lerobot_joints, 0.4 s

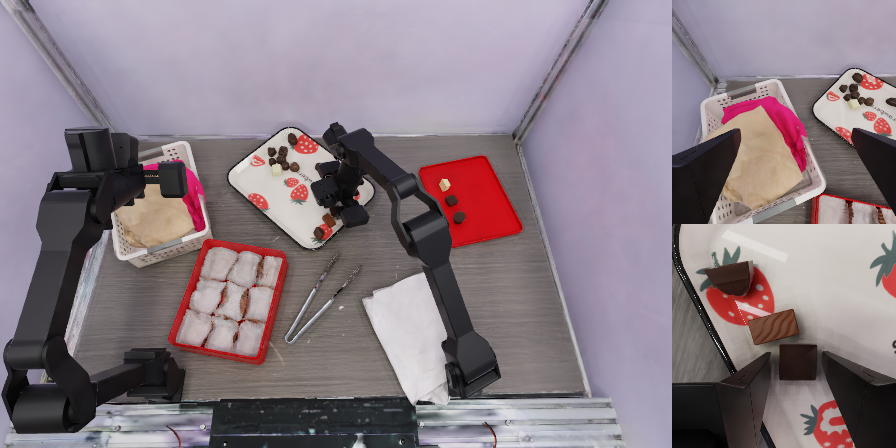R joints 26 144 121 -66 -15 -86, 417 -53 19, -10 23 -97, 93 38 0, 39. L joints 0 70 74 -44 -1 1, 353 309 284, 76 2 -65, 0 -100 -3, 86. Camera -115 -48 920, 48 0 -88, -1 -100 0
{"right_j1.pos": 26.1, "right_j2.pos": 144.1, "right_j3.pos": 121.3, "right_j4.pos": -66.5, "right_j5.pos": -14.6, "right_j6.pos": -85.9, "right_grip.pos": 45, "left_j1.pos": 0.2, "left_j2.pos": 70.4, "left_j3.pos": 74.0, "left_j4.pos": -44.5, "left_j5.pos": -0.8, "left_j6.pos": 1.3, "left_grip.pos": 100}

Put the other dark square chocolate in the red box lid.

{"right_j1.pos": 26.1, "right_j2.pos": 144.4, "right_j3.pos": 121.9, "right_j4.pos": -66.7, "right_j5.pos": -14.6, "right_j6.pos": -86.0, "right_grip.pos": 18, "left_j1.pos": 0.2, "left_j2.pos": 70.4, "left_j3.pos": 74.0, "left_j4.pos": -44.5, "left_j5.pos": -0.8, "left_j6.pos": 1.3, "left_grip.pos": 100}
